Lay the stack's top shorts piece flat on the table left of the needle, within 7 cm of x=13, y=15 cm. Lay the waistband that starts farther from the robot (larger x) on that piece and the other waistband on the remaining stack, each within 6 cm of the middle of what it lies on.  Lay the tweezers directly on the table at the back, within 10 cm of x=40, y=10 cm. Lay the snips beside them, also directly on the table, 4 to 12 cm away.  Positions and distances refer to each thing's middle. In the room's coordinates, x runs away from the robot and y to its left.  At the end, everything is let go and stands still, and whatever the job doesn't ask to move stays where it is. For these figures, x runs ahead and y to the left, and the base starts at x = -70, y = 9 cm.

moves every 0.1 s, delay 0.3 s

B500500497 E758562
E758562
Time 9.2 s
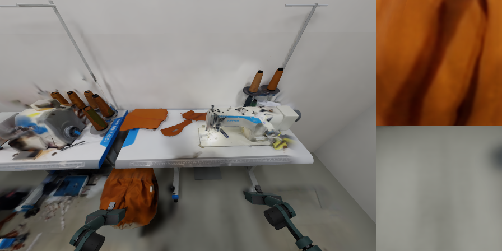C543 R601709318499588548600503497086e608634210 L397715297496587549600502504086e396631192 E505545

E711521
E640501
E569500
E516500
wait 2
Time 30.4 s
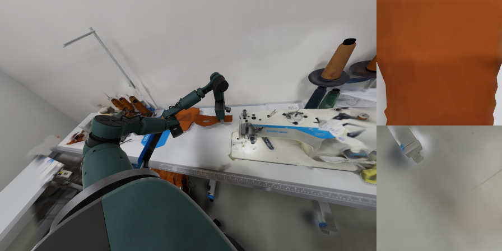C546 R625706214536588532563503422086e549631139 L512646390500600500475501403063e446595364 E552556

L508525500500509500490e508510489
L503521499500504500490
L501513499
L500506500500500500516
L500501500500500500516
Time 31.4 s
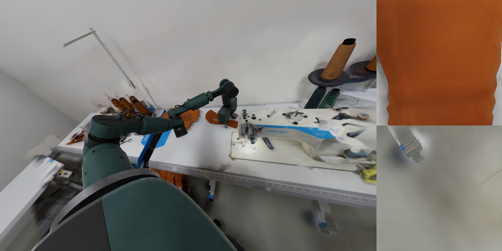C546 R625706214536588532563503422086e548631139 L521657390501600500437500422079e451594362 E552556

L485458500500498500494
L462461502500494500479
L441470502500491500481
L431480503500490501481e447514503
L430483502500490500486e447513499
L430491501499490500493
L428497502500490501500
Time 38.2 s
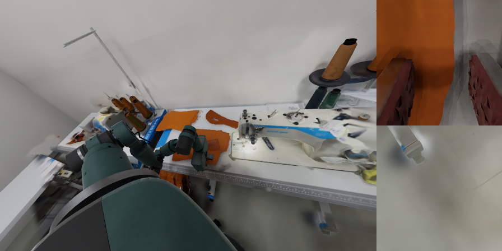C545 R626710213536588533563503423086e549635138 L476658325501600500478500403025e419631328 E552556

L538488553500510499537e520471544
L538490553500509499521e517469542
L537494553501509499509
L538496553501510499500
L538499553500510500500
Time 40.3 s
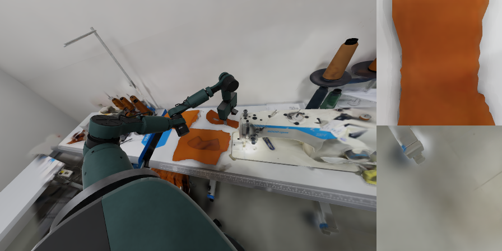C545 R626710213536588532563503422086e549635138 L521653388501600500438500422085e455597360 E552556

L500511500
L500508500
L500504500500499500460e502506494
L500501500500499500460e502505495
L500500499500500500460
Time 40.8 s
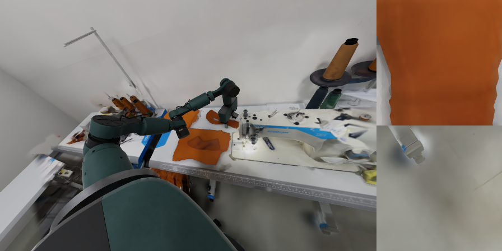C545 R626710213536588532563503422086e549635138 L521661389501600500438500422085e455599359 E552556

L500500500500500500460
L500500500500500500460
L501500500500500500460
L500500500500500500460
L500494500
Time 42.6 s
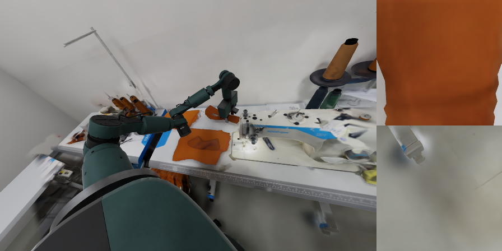C545 R626710213536588532563503422086e549635138 L521650389501600500439501421064e454598360 E552556

L439495522500488501490
L439497522500488501490
L439499521500488500490
L439502521500488500490
L439505521500488501490
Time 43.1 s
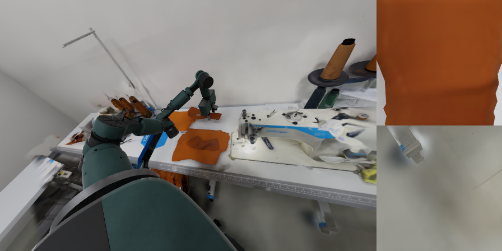C546 R625706214536588532563503422086e549631139 L492642401501600500456501410064e433598365 E552556

L439506521500488501490
L442507520500489500490
L445509518500490500490
L465518511500493501490
L484525505500497500490
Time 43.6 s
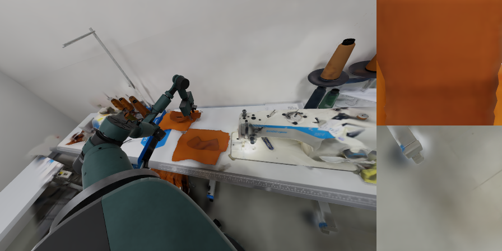C546 R625706214536588532563503422086e549631139 L459643412501600501478501403064e412599363 E552556

L494520501
L498513500
L500506500500500501516
L500501500500500501516
L500500500500500500510
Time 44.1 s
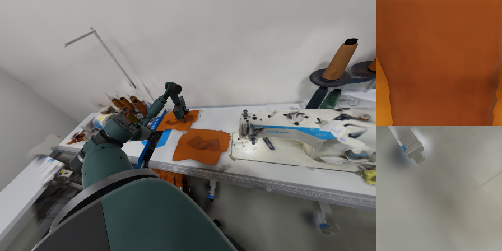C545 R626710213536588533563503423086e549635138 L446656415501600500486501401064e403605358 E552556

hold
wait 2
L492481496
L483463493
L461474485500502501500
L442490476500503501500
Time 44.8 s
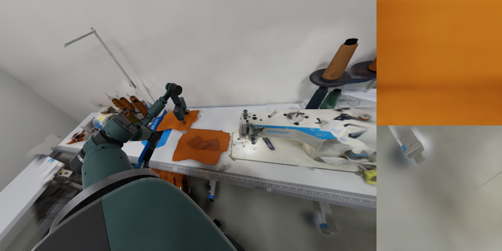C545 R626710213536588533563503422086e549635138 L445656415501600500486501401079e402606357 E552556

L435497470500502501505
L435498468500502502505
L438498464
L439499460500501501500
L440500456e470508451
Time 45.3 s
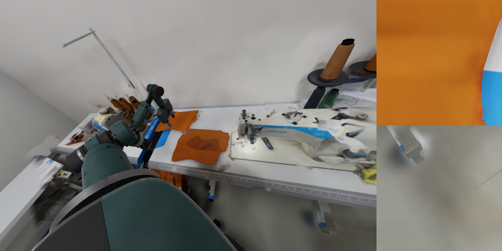C546 R625706215536588533563503422086e549631139 L419642406500600502482502402083e387603348 E552556

L442499454499500502500e472505450
L442499453
L443500453
L441501457500500503500
L438501462501500504500
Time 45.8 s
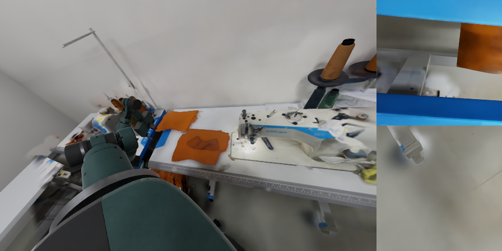C546 R625706215536588533563503422086e549631139 L387640383498600502479501402084e372608323 E552556

L434502478502500506500
L431504491502501509500
L435506512502501513500
L438506529503501515500
L446507536503502513500e485481513
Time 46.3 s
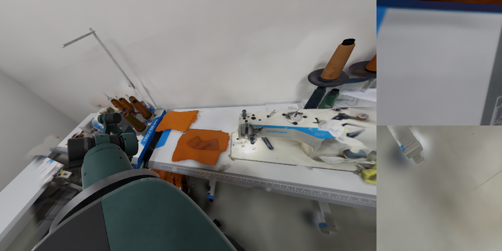C546 R625706215536588533563503422086e549631139 L354641365490599504477502403084e364606301 E552556

L452508537502502511500e487482519
L463508532501501506500
L472509527
L486505515
L498500504
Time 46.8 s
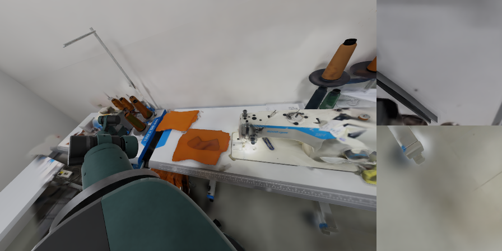C545 R626710214536588533563503423086e550635138 L324650379469595509475501403084e357602302 E552556

hold
hold
L499506506
L497513511
L498514510
L499513506
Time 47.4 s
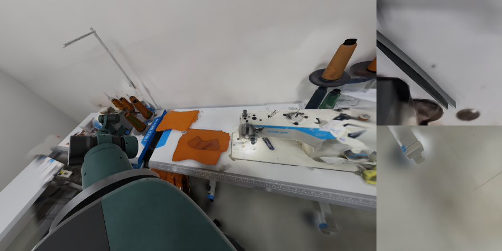C545 R626710214536588533563503423086e550635138 L318652384467594509475500403084e356600308 E552556

L499511504
L500510502
L500507501
L500505500
L499503497500500500486
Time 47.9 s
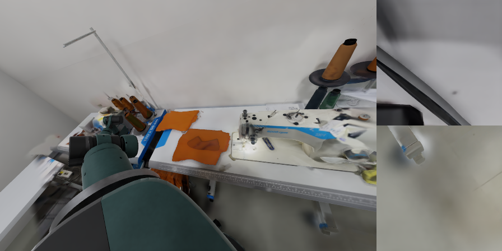C545 R626710214536588533563503423086e550635138 L317659388468594509475500403084e357601311 E552556

L498501494500500500486
L498500493500500500477
L498500494500500500480
L498500495500500501475
L499500495500500501480
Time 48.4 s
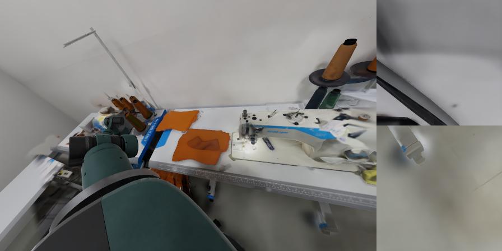C545 R626710214536588533563503423086e550635138 L317661388468594509475501403071e358602310 E552556

L499500497500500500460
L500500499500500500464
L500500500500500500480
hold
hold
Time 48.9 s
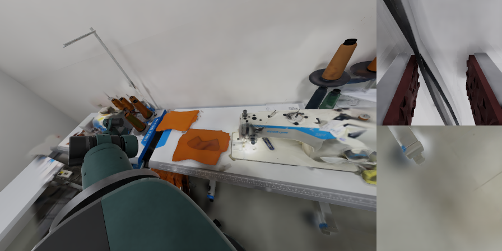C545 R626710214536588533563503423086e550635138 L317661385467594509474500403020e358602308 E552556

hold
L501494499
L501488498
L504478493
L507470488
L504482493
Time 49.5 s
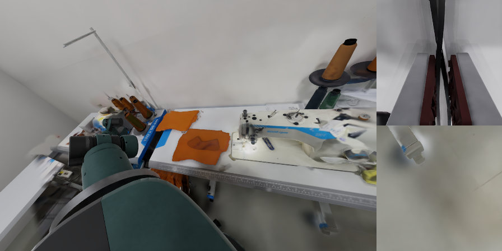C545 R626710214536588533563503423086e550635138 L317659384467594509475500403005e357602307 E552556

L501497498
hold
hold
hold
hold
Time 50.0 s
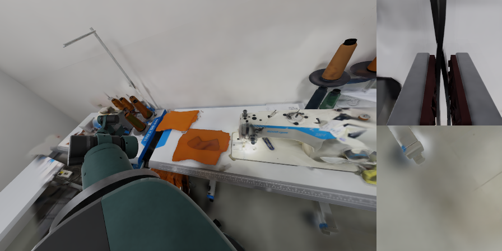C545 R626710214536588533563503423086e550635138 L318651382467594509474500403005e356601305 E552556

L519497490498504497496
L539494480496509494496
L551492473496511493496
L557491469495512492496
L560492470495513492496
L561492473496513492496
L563493483497513493496e502503497
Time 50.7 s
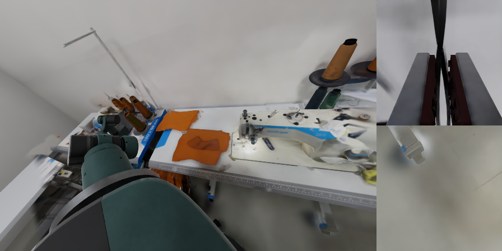C545 R626710214536588533563503423086e550635138 L333648375475596509464499407005e357602299 E552556

L566494491497513494496e501502508
L567495499497513495496
L567496506498512496496
L566497514499512497496
L565497519500512498496
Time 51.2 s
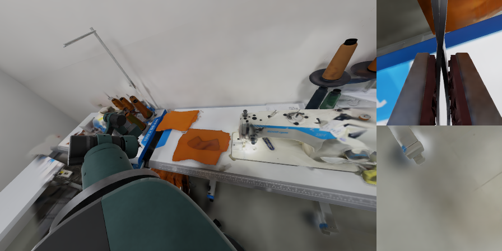C545 R626710214536588533563503423086e550635138 L368644363490599505442498419005e359605295 E552556

L563498524500510499496
L562499527500510499496
L563498528501510499496
L563499528502510500496
L563500527502511500496
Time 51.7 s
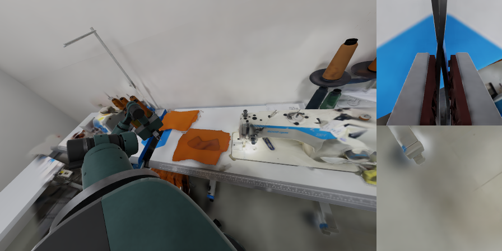C545 R626710213536588533563503423086e550635138 L404643371496600503426499433005e363605320 E552556

L563500525503510500496
L564501523504510501496
L566501522504511501496e542460553
L566501520505511501496e552480540
L567501518507511500496
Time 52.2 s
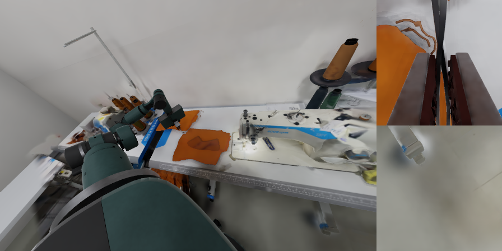C545 R626710213536588533563503422086e549635138 L439644384498600506415501448005e375593352 E552556

L571502513507512500496
L571504510508512501496
L571505507508512501496
L571506506508512502496
L568507505508511502496
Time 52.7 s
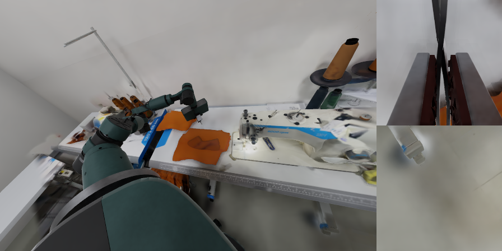C545 R626710213536588532563503422086e549635137 L477648395497598518405503469004e408589371 E552556

L565509505508511502496
L541516507505507502496
L520523508502503501496e520514486
L506520507e508516488
L501514503
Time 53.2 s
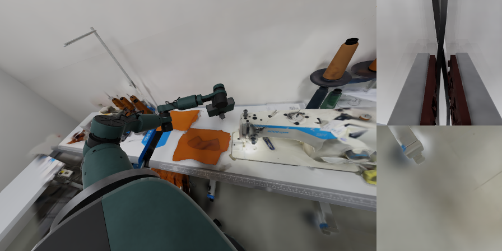C545 R626710213536588532563503422086e549635137 L509653398497595531401501488004e439593369 E552556

L500506501500500500518
L500500500500500500518
L500499500500500500508
hold
hold
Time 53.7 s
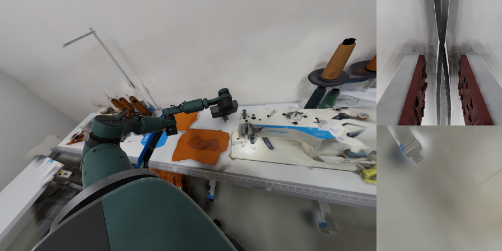C546 R625706214536588532563503422086e548631139 L514656403497594533400500491017e444593366 E552556

hold
L499480497501495498500
L498459494501491496500
L494469484503479491500
L490487475505467486500
L489496471505466485505e495534476
L489498470505466485505e498535472
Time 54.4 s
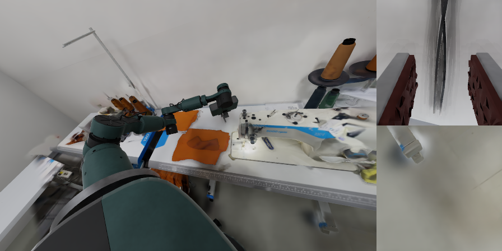C546 R625706214536588532563503422086e548631139 L514648401498594534401503485021e444592367 E552556

L489500470504466484500
L490499470504467483500
L489499470504467482505
L489499470504466481505
L489499470504467481500
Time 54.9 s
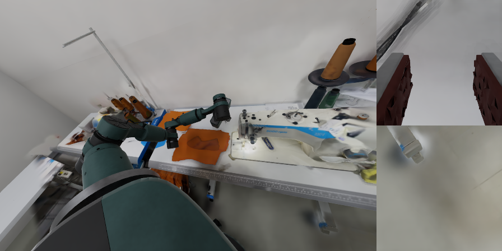C546 R625706214536588532563503422086e548631139 L509643387500591542437533429026e441607356 E552556

L490498470504468481500
L489498470503467480505
L489499470503467479505
L490499470503469479500
L490498470503469479500
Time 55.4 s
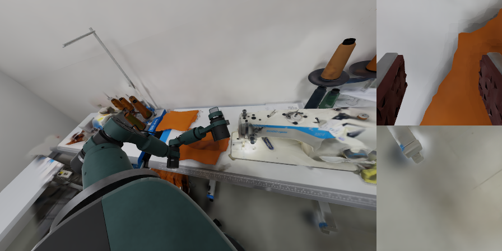C546 R625706214536588532563503422086e548631139 L502641370502586552517551415032e442622334 E552556

L489498471503469478505
L489499470503469477505
L488499470503469477500
L489498470503470476500
L491498476502477480500e489501448
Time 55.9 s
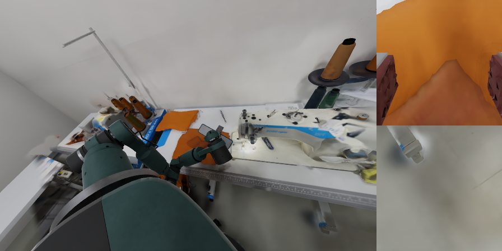C546 R625706214536588532563503422086e548631139 L497639354503581559580533450040e440630310 E552556

L493499481501483485500e490498454
L495500489500490492500
L498501497
hold
hold
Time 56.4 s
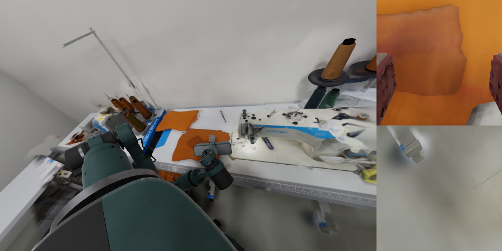C546 R625706214536588532563503422086e549631139 L492638342504576564600501492040e436632286 E552556

B499495497
B498490494
B497485491
B496482491
B496481489
B496481488
B496482488
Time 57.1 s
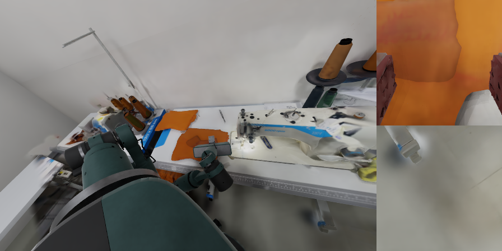C546 R625706214536588532563503422086e548631139 L492638341505577564600500493040e435632285 E552556

B496482488
B496482489
B496482489
B496482489
B496482488
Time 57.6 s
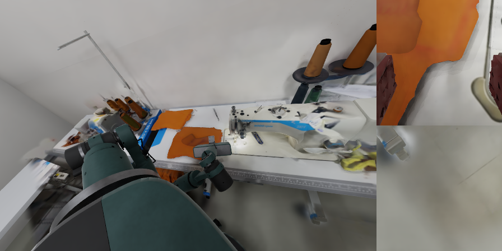C545 R623710211536588532563503422086e547635136 L490643338504577564600500493040e433636282 E552556

B496482488
B496481488
B496481488
B496481489
B496482489
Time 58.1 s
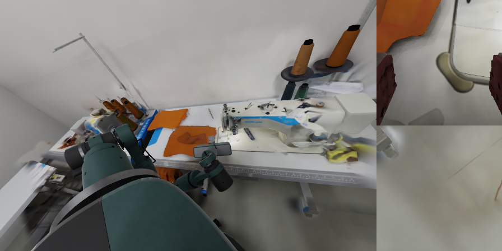C545 R624709213536588532563503422086e547634137 L491641340505577564600500493040e434635284 E552556

B496482488
B496482488
B496482488
B496482489
B496482489
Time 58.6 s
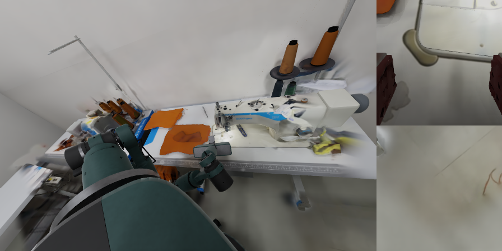C545 R624709211536588532562503422086e547634136 L492642338505577564600500493040e434635283 E552556

B496482488
B496482488
B496481488
B497486492
B498491495
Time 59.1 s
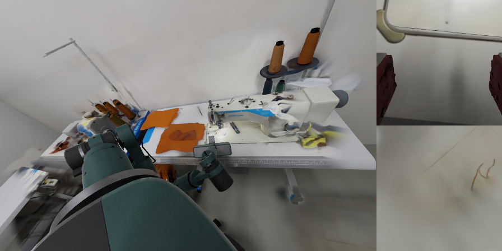C545 R623713213536588533563503423086e547638137 L489645339504577564600500494040e432639283 E552556

hold
hold
hold
hold
L521502500506496501500
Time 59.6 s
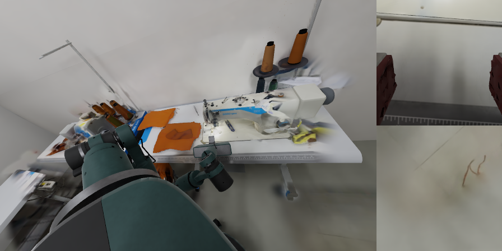C545 R625709214535588533564503423086e549633138 L490641339504577564600500494040e435634283 E552556

L542504500512492502500
L556505502517491501500
L562506503519489501500e550481491
L554508512517491501500e548480498
L544509520514494500500
L524511531509497501500
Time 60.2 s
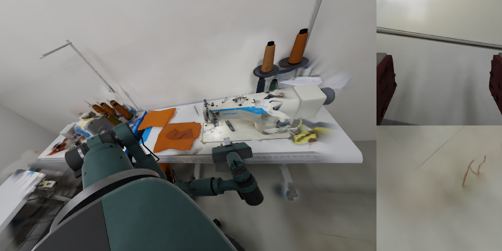C545 R625709214535588533563503423086e549633138 L506643340495565576600502505040e445632282 E552556

L506512539504499501500
L498512537
L496511532
L498505517
L499500504
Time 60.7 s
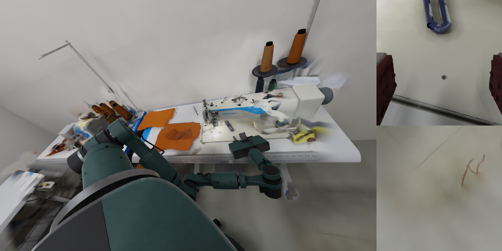C545 R625709214535588533563503423086e549633138 L523650355486547587599501516040e461625288 E552556

hold
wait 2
L499504512500497500500
L497508525500494500500
L496508527500496499500
L496508525
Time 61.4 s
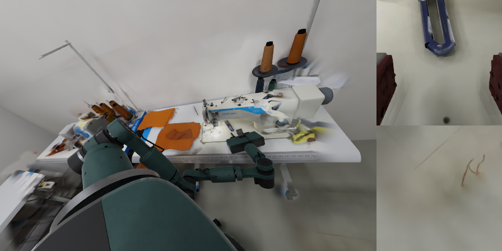C545 R625709214535588533563503423086e549633138 L522653362484547587599501517040e460626293 E552556

L496508521
L496506517
L497503511
L499502507
L500501503500500500460
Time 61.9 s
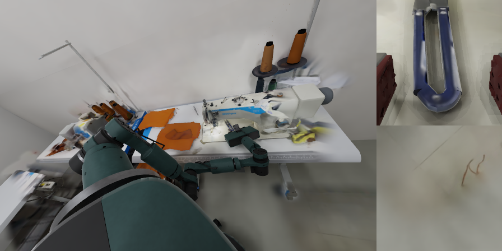C545 R625709214535588533563503423086e549633138 L520657374481547586598500521040e462625299 E552556

L500500501500500500460
L500500500500500500476
L500500500500500500481
L500500500500500500481
L500500500500500500481
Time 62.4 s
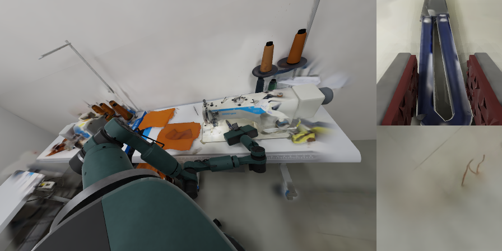C545 R625709214535588533563503423086e549633138 L520658377481547586598500521020e461625301 E552556

L501496496
L502493492
L502491484
L504490478
L503495487
L501499497
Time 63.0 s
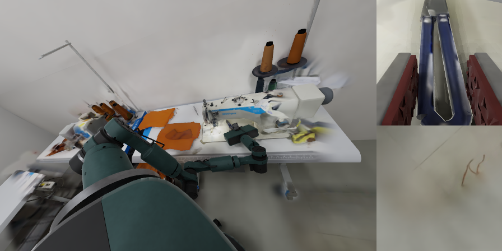C545 R625709214535588533563503423086e549633138 L520657376481547586598500522020e462625300 E552556

hold
hold
L504497482
L507494465
L505492458499501500490
L501492457499502500490
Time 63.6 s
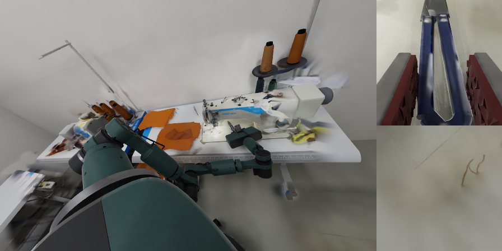C545 R625709214535588533563503423086e549633138 L522654370482547586598500521020e463625297 E552556

L485491454499506500490
L471489451498510500490
L452493468498510500490
L437495487499508500490
L433496498499506501490
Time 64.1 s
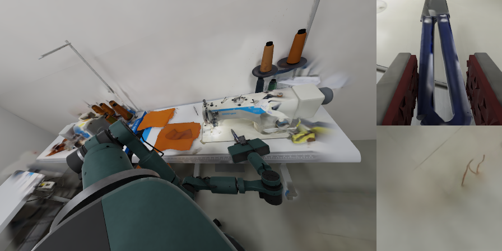C545 R625709214535588533564503423086e549633138 L522649348486548587599499516020e460626285 E552556

L434496504499506501490e426507492
L435497513500505500490e424500492
L435498518499504501490
L439497526499504501490
L442498533
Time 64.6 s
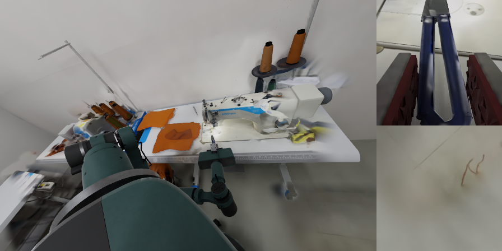C545 R625709214535588533564503423086e549633138 L490644341498549587600500502020e423635279 E552556

L448499540e440480516
L453499546e445476518
L461500551
L467501556
L477503561501500500490
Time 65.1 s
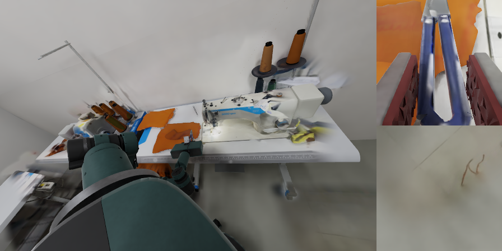C545 R625709214535588533564503423086e549633138 L455642359503550587600500497020e385628288 E552556

L484505564502499500490
L492505565502498500490e502493534
L499506566501498500490e513499534
L504506566501497500490
L506505567502497500490
